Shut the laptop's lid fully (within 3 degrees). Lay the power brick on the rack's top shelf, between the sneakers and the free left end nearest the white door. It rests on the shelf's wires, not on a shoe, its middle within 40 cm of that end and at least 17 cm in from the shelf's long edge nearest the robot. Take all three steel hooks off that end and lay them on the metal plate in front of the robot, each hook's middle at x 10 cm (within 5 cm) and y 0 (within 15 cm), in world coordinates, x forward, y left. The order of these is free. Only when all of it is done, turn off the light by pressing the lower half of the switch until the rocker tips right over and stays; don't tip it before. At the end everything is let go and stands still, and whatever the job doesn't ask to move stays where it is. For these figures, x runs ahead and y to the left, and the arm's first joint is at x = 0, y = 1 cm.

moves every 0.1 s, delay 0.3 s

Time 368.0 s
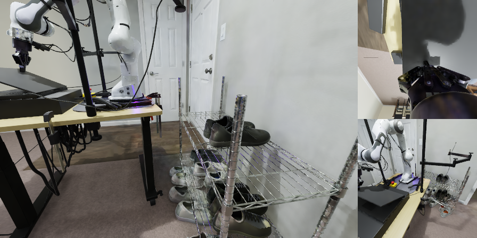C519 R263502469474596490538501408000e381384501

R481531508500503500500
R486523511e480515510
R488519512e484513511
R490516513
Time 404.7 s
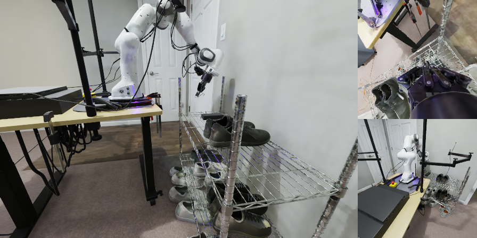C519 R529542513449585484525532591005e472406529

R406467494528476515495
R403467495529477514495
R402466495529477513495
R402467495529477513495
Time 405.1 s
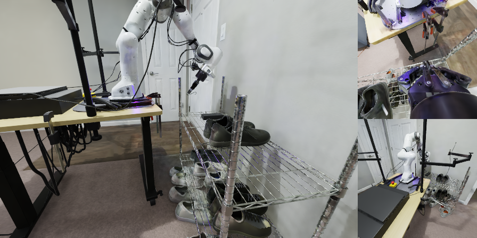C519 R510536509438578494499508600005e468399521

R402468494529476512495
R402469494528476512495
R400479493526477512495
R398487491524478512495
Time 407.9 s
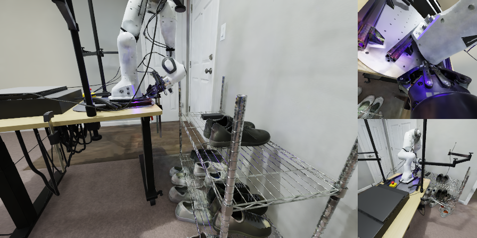C519 R434544502416554499461440570005e462392515

R500498500
hold
hold
hold
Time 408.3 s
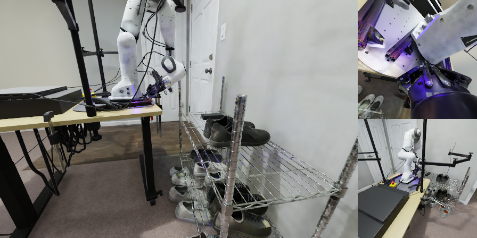C519 R435543503417555500461441570005e461391514

hold
hold
hold
hold
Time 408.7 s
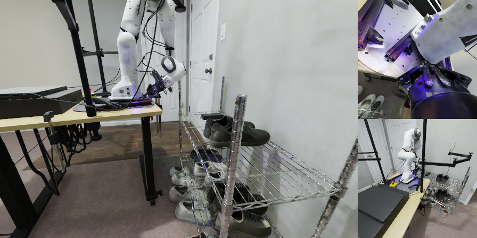C519 R435543503417555500461441571005e461391514

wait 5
R499499499500500500514
R499500499500500500510
R499500499500500500508
hold
hold
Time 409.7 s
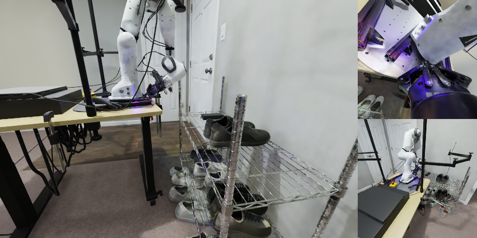C519 R435543502416555499461441571014e461391514

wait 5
R504495499
R509489499
R520478500
R531469501499502498500
R552460505497505495500
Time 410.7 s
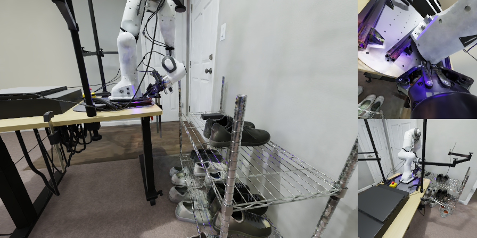C519 R435542502416554499461441571014e460390514

R568454509496507492500
R583457511491511489500
R592462512487514487500
R593478510480517486506
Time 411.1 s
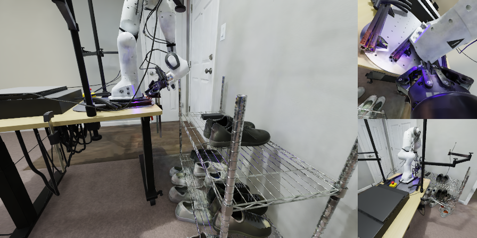C519 R444533502416554500463443574014e455387511

R592493509476519487506
R588506508473520487506
R587515508471521488500
R587522509470521488500
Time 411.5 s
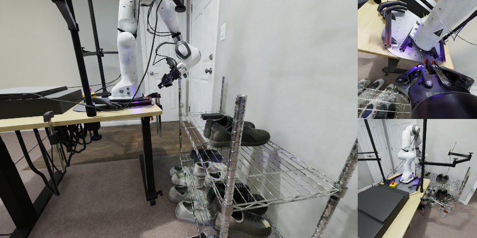C519 R469525505425566502469462587020e451385509

R589526510470521488500
R590528511470521487505
R591529511470521487505
R589530516471521485506
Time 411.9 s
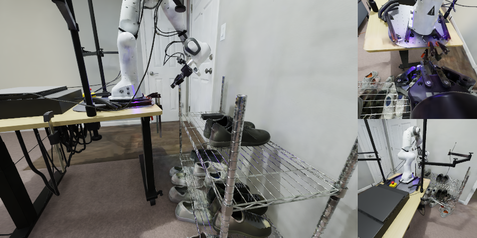C519 R488527506432573498485489598022e455388512

R586531520471522484500
R579533529473522481500
R573534536475522479500
R564536547477522477500
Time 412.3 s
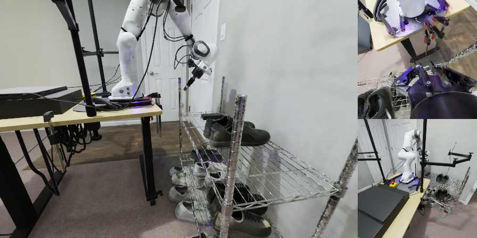C519 R514534509442580487511524596030e466397520

R557537554479522475500
R548538563482522472500
R540539569484521470500
R532540575486520469500
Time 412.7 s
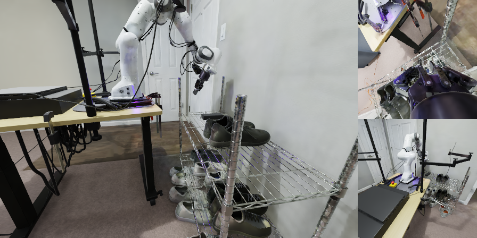C519 R531542519455586476539542582030e470405530

R527539578487520468500
R524539579488519467500
R524540578488519467500
R523544571487519467500
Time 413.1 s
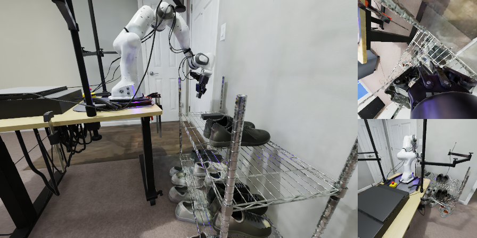C519 R539553538477592468567539563030e467412543

R524548565486520468500
R523552551485519471500
R522556541485518475500
R519551528488515481500
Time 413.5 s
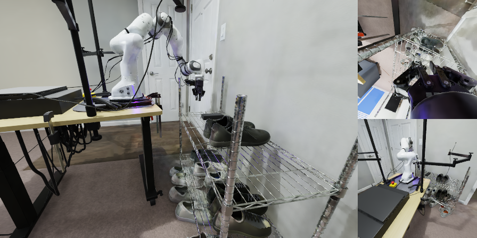C519 R541562556495591459586525545030e460421557

R517545521490513485500
R514534516493509490500
R511525515496507493500
R508519516498505495500
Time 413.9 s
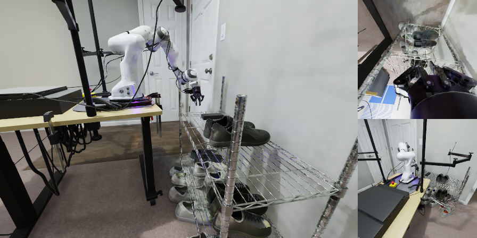C519 R543577565508582444597506522030e455442570

R506515517499504496500
R504511517
R502509516
R501507515
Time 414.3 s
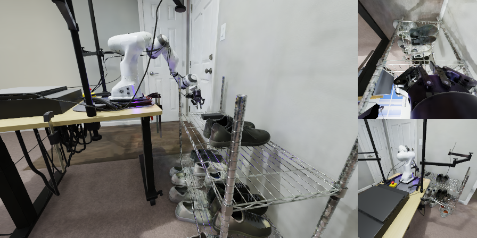C519 R546583565509578439599500515030e455452572

R500506514
R500506514
R499506514
R499505512
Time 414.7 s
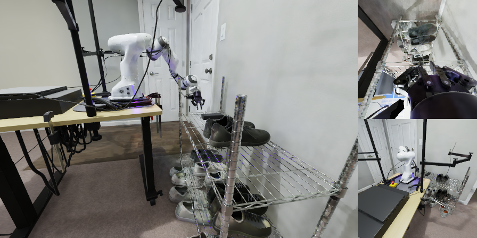C519 R546584566509578438599499514030e455455572

R500503507
R500502503
hold
hold
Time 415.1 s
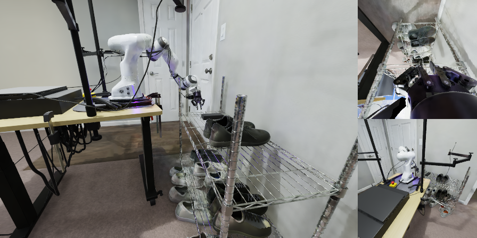C519 R546585569509579439599498513030e455456572

R500499499
hold
hold
hold
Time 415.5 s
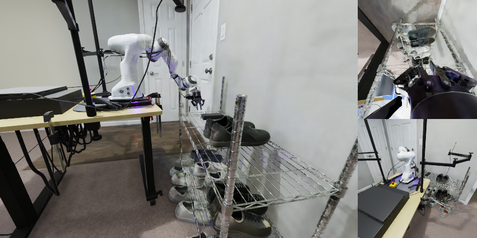C519 R546585569510579439599499514030e454457572

hold
R500504496
R501509491
R502522481
R504533473
R506537472
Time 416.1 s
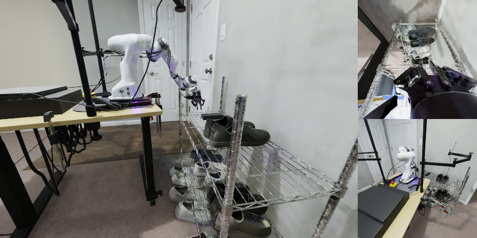C519 R546586569509579439599499514030e455458572

R506536476
R505530484
R504524492
R504519497503499500500
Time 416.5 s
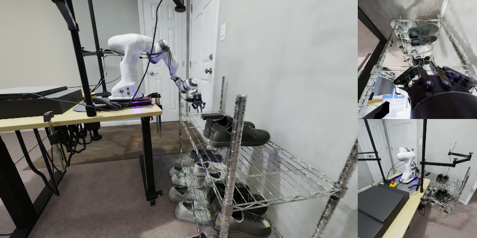C519 R547593560509577437599500514030e456462571

R503517499503499500500
R503513501503499500500
R503511503503499500500e509501494
R503509504503499500500e509499494
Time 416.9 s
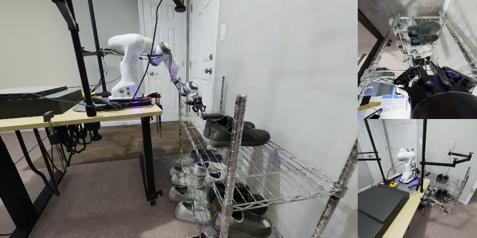C519 R548598556509577437599500514030e458465570

R503507504503499500500
R504506503502499499470
R504505503502499499470
R502503503502499499473
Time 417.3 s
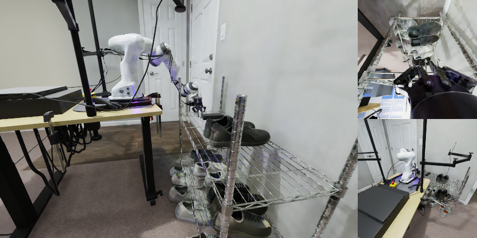C519 R547599556508578438599501514030e459466569

R501501502501500499483
R499499501500501499492
R498499501500501499494
R498499501500501499494
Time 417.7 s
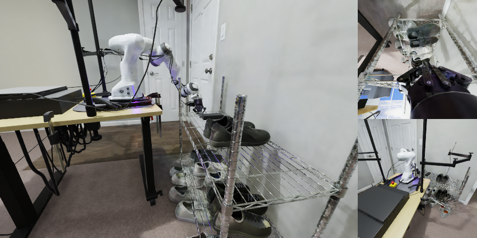C519 R549601556509579439599501516007e460466568

R498499501501501500494
R498499501
R498499501
R498499500
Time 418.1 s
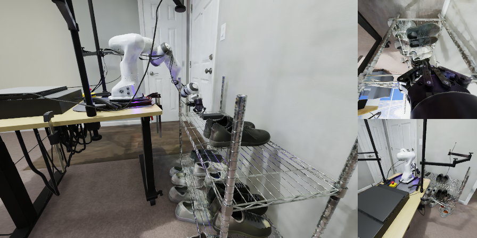C519 R549601556510578439599500515005e460466568

R498500499
R498500498
R499500498
R499500498
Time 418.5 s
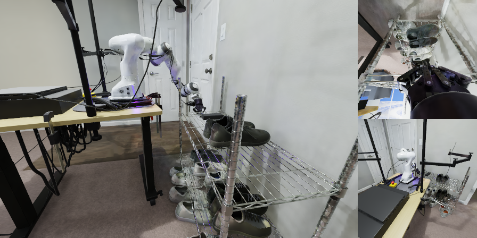C519 R549600557509579439599500515005e461466568

R499500498
hold
hold
hold
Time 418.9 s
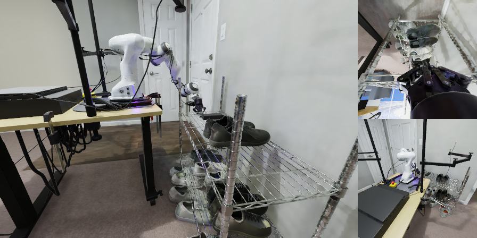C519 R548601557509579439599500515005e461465568

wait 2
R501493503
R500487505
R500479508
R498472509
R497460516
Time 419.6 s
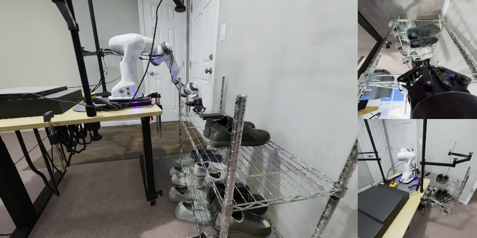C519 R548600557509579440599500515005e460464568

R496450522499498502494
R495443519501492506495
R495439513504487510495
R494438501508482515495
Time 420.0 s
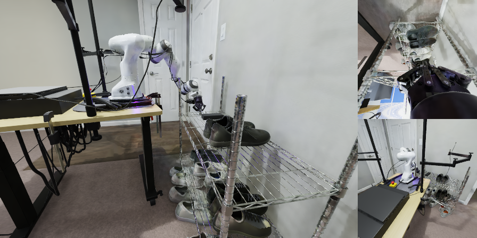C519 R548593563510581442599498514005e459458569

R494437492511479518495
R490441474513478523495
R485446460515478528495
R483452445515478531495
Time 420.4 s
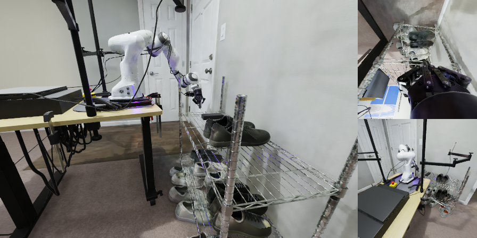C519 R548578568510584447596505527005e457445569

R483456436515479532495
R482458431515479533495
R480459431514479534495
R479460433514479533495
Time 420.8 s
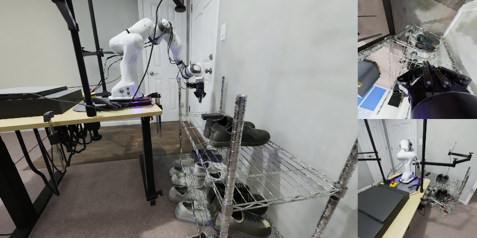C519 R546563554494591460582527550005e463424557

R478461435514478533495
R474464440515477531495
R470466443516477530495
R463468450518476528495
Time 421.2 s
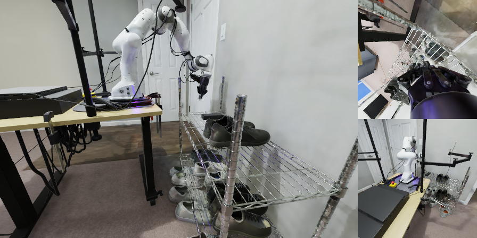C519 R541551533471590469558543570005e470413540

R457469455520476526495
R448471462522476523495
R441471467524476521495
R433472474526476519495
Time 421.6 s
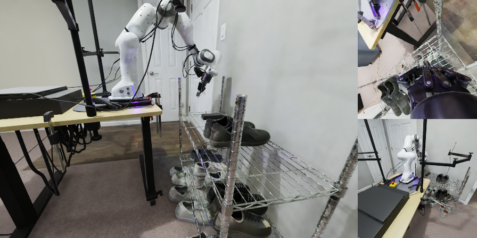C519 R531542517452584475526541587005e472407529

R427473479528476517495
R424473483529477516495
R422473485529478515495
R421473485530478514495
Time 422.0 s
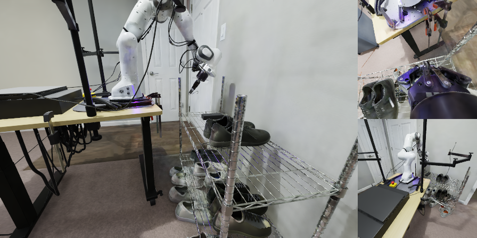C519 R514536508440578482497520598005e469399521

R422474485530478514495
R422474485530478514494
R422475485530478514495
R420483486528479513495
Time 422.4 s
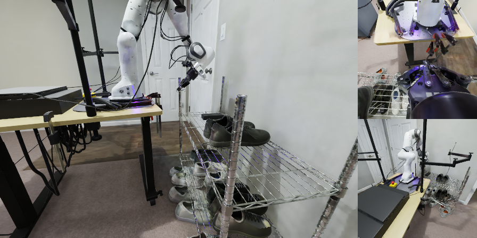C519 R490530504431572489473488596005e460391514

R417491487527479513495
R422505489521483511495
R430517491515486509495
R446525492509491505495
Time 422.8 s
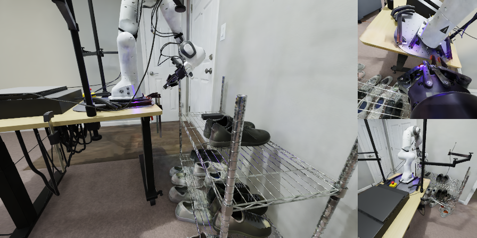C519 R466526501422563492457457579005e452385509

R459528492506494503495
R473527492503497502495
R482526492
R489523493
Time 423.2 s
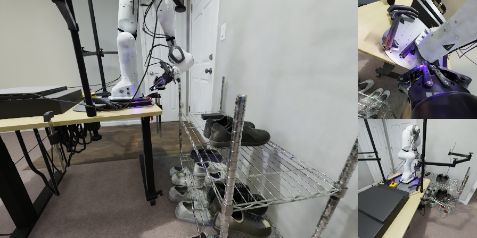C519 R445531499419557490452444568005e450384509

R492520494
R495518496e520512501
R496516497
R497515498
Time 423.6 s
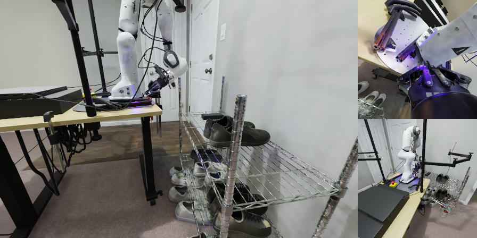C519 R439537497419557488451443566005e454386510

R497514497
R499511497
R502508498
R504506499
